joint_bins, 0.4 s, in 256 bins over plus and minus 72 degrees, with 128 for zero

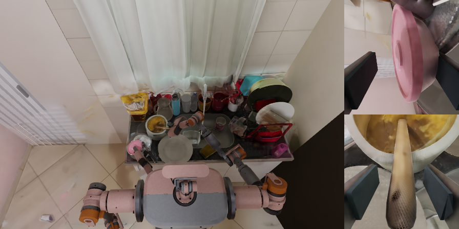R joints 146 -99 -126 -64 39 82 -18, 539 69 225, 29 50 -82, 87 -50 0, 48. L joints -75 -86 149 -106 79 89 -8, 414 300 159, 80 47 -37, -20 -37 -91, 57. Camera -173 28 1504, 55 1 -84, -2 -100 -3

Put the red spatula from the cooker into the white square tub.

129 129 125 128 130 127 130 102 130 127 126 128 130 125 129 135
